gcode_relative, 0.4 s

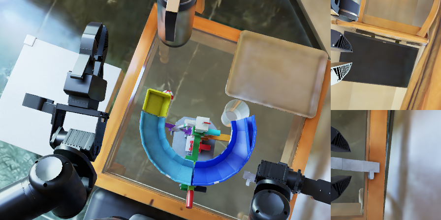R 251 -282 63, 0 -27 -96, -100 -2 1, 40. L 413 240 394, 98 13 12, -14 18 97, 18. Camera 172 16 1086, 18 6 -98, 31 -95 0

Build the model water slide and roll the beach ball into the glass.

T1 G91 G1 X-1.6 Y-6.9 Z-18.7 A-0.1 B0.4 C-0.7 S40.1
T2 G91 G1 X0.0 Y0.0 Z0.0 A0.0 B0.0 C0.0 S19.2
